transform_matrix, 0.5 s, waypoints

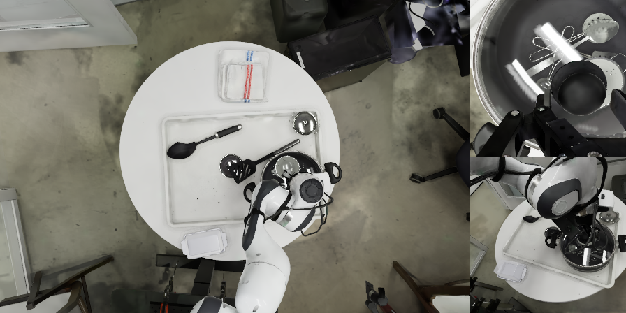R 631 -344 156, 4 -4 -100, 50 87 -1, 62. Camera 650 -115 1526, 4 0 -100, 8 -100 0
matrix: -0.864 0.502 0.044 0.631 0.500 0.865 -0.036 -0.344 -0.056 -0.009 -0.998 0.156; gripper: 0.062

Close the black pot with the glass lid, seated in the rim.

matrix: -0.866 0.500 0.008 0.629 0.500 0.866 -0.010 -0.343 -0.012 -0.005 -1.000 0.234; gripper: 0.068
